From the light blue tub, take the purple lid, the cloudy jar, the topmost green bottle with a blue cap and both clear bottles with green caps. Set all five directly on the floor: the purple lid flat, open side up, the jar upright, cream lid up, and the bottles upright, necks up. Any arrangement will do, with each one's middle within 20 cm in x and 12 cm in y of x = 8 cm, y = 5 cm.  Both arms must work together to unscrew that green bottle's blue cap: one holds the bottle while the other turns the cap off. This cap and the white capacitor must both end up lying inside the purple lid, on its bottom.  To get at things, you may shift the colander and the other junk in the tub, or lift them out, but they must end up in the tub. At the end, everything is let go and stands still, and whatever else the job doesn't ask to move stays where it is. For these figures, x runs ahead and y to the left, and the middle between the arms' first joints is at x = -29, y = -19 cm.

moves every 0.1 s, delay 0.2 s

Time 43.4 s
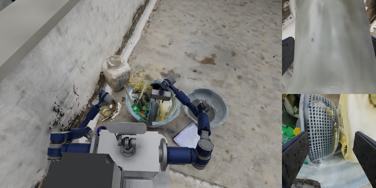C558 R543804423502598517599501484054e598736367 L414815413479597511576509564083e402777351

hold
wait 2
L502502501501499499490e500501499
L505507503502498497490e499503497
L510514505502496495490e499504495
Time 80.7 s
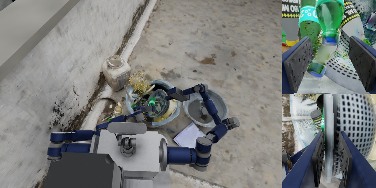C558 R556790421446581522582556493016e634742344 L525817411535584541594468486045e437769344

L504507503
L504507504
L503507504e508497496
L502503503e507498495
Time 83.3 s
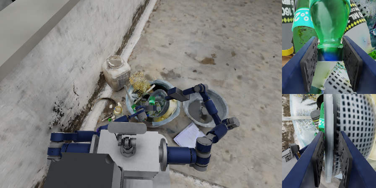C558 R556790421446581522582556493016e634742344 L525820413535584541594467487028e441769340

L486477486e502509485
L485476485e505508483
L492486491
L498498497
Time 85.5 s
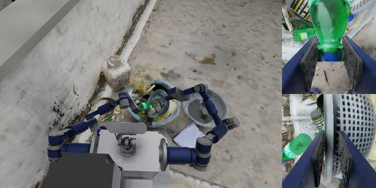C558 R556790421446581522582556493016e634742344 L494798401530594515546500411028e417761363

hold
hold
hold
hold
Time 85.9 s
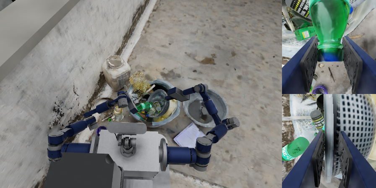C558 R556790421446581522582556493016e634742344 L493797401529595515542502409028e416757366

L499500498499503502490e502496502
L498500494496509507490e509486506
L497499488493517512490e517474510
L496493482490523514490e523465512
L493486477487526515490e527459511
L492480473486526513490e527456508
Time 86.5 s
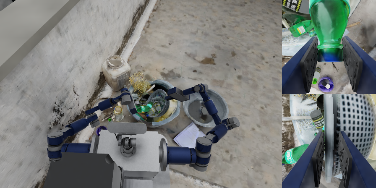C558 R556790421446581522582556493016e634742344 L491797396515599501520498402028e421749368

L493476473486523510490e524460504
L494478477488518507490e520467501
L497484485492511504490e512479500
L499493494497504502490e505491500
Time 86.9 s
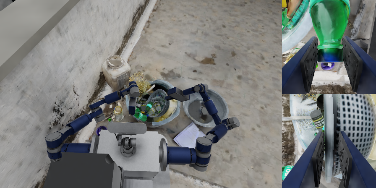C558 R556790421446581522582556493016e634742344 L488789385496598480488479403028e430735370

L500498499
hold
hold
hold
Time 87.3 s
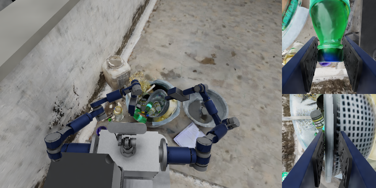C558 R556790421446581522582556493016e634743343 L487787384493597477484476404028e433731370

R506505499501500507490
R512509499501500514490
R514513499500501517490
R512514499500501517490
R508516498500500514490
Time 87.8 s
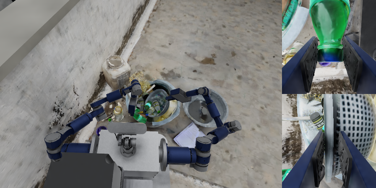C558 R559792421433570524572570495016e637747338 L487787384493597477484476404028e433731370

R505517499500501512490
R501518499500501511490
R499518499500500511490
R498516498502499509490
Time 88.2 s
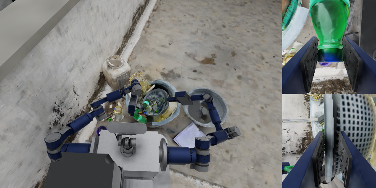C558 R562797422421555526556583496015e636754332 L487787384493597477484476404028e433731370

R497514496504498507490
R497510495507496503490
R498508494510494498490
R498506493512493497490
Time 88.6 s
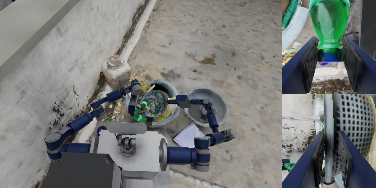C558 R560804420415546525549587506015e633761329 L487787384493597477484476404028e433731370

R498505492512493497490
R499503495506496498490
hold
R500500500500500500519
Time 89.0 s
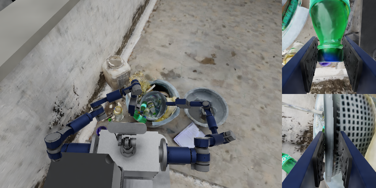C558 R560805417415546525551583521015e633762328 L487787384493597477484476404028e433731370

R500500500500500500519
R500500500500500500509
hold
hold
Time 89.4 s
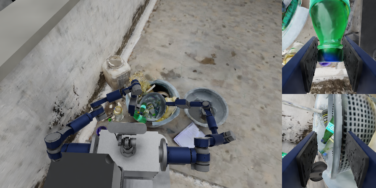C558 R560806417415546525551583521033e633762328 L487787384493597477484476404028e433731370

hold
R511494497
R520489495
R516492497
R520482495500500500534
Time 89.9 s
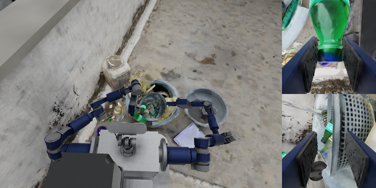C558 R564804416415547525552583521033e635760326 L487787384493597477484476404028e433731370

R530469492500500500534
R521480495500500500513
R506495498
hold
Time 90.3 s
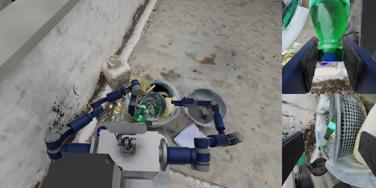C558 R573794414415546526551583521067e640756324 L487787384493597477484476404028e433731370

hold
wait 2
R485501495504495499500e498502502
R448504479514481495500e490505510
R408505456526465491500e481509519
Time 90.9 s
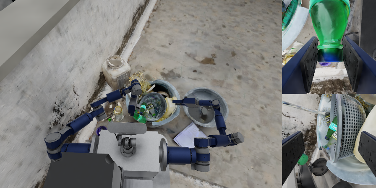C558 R567796412414547521551581529067e638756326 L487787384493597477484476404028e433731370

R388498438536455492500e475509526
R393492429540453495500e473506528
R416489434536459498500e476502525
R450491456524474500500e484500517
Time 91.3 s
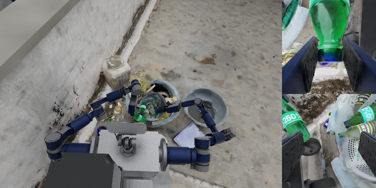C558 R524795387416554493521544587067e632758333 L487787384493597477484476404028e433731370

R481496483509490500500e493500507
R497500497
hold
hold
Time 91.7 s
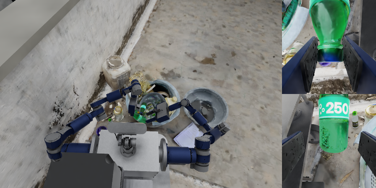C558 R515794379418556487506531595067e627759338 L487787384493597477484476404028e433731370

hold
R492504500
R485508500
R482509499
R484509499
R491506499
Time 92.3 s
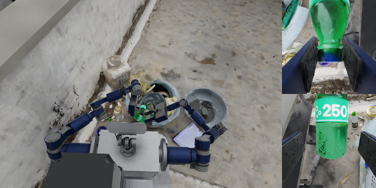C558 R510796380418556488506530595067e624761339 L487787384493597477484476404028e433731370

R493505499
R491506498
R491505498
R496503499
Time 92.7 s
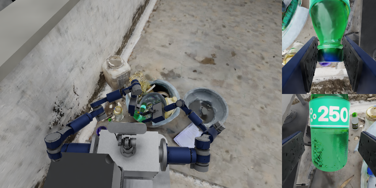C558 R506798380418556488506530595067e621762340 L487787384493597477484476404028e433731370

R497502499
R496503499
R495503499
R496503500
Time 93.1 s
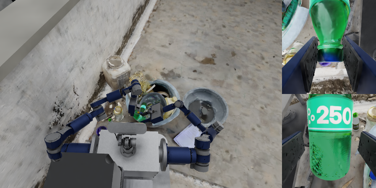C558 R505799379418556488506530595067e620763340 L487787384493597477484476404028e433731370

R496503499
R496503499
R497502499
R499500500500500500460
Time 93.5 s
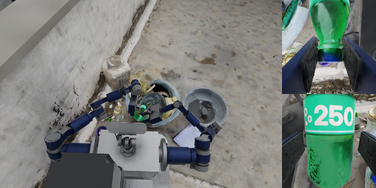C558 R503801379418556488506530595067e619764341 L487787384493597477484476404028e433731370

R500500500500500500460
R500500500500500500460
R500500500500500500460
R500500500500500500460
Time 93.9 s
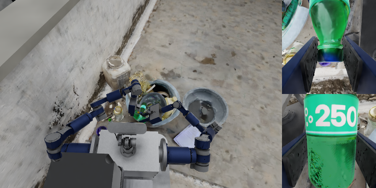C558 R503801379418556487506530595049e618764341 L487787384493597477485477404028e433731370

R500500500500500500460
hold
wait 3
L500500499500500500519
L500500500500500500519
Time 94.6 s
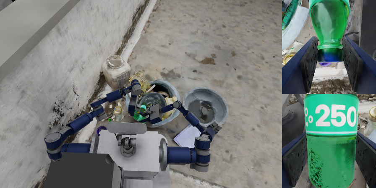C558 R503801379418556488506530595049e618764341 L487787384493597477485476404033e433731370

L500500500500500500509
hold
hold
hold
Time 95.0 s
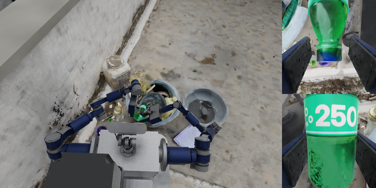C558 R503801379418556488506531595049e618764341 L487787384493597477484476404046e430733371

L500500500499498492500
L500500500498496485500
L497501501498495483500
L498501500498496483500e471537496
L498501500498496484500e474536492
L499501499498496483500
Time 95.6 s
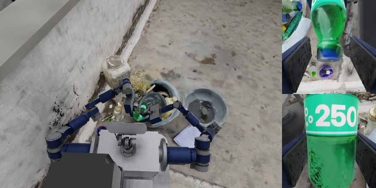C558 R503801379418556488506531595049e618764341 L487786384518595475484478404046e419743372

L499501500498496483500
L499501500498496483500
L499500500498496483500
L498501499498495483500
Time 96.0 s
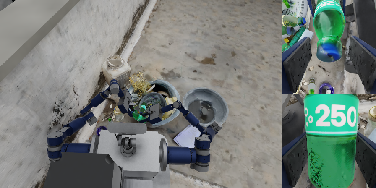C558 R503801379418556488506531595049e618764341 L487786384542587474484479404046e408757367

L498501499498495483500
L498500500498496483500
L499500500497496483500
L499500499497496483500
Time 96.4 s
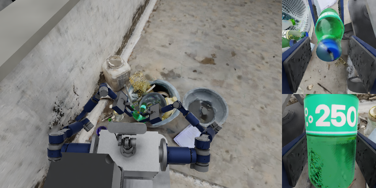C558 R503801379418556488506531595049e618764341 L487785385565572475485480403046e399768360

L499501499514511486500
L500501499531525489500
L500500500535529489500
L500500500535529489500
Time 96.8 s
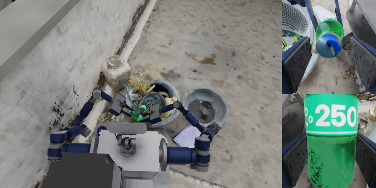C558 R503801379418556488506531595048e618764341 L487785384575561475461511409046e393775354

L500500500536528490500
L500500500536528490500
L499500500536529490500
L499500500535529489500
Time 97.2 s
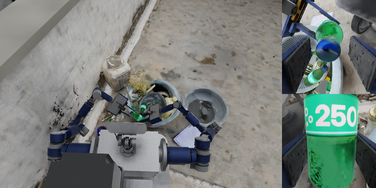C558 R503801379418556488506531595048e618764341 L487785384575561475435560453046e390773355

L500500500535529489500
L500500500536529490500
L500500500520516494500
L500500500504503499500
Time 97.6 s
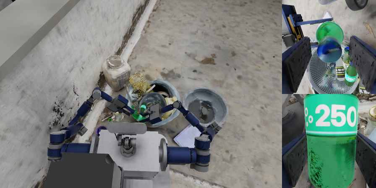C558 R503801379418556488506531595048e618764341 L487785384575561475441579516046e388772356

hold
hold
L502501501
L504502501499501500500
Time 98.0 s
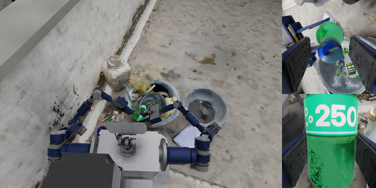C558 R503801379418556488506531595048e618764341 L487785384575561475441579518046e388772356

L504502501
L502500500500500500495
L500500500500500500495
L500500500500500500489
L500500500500500500489
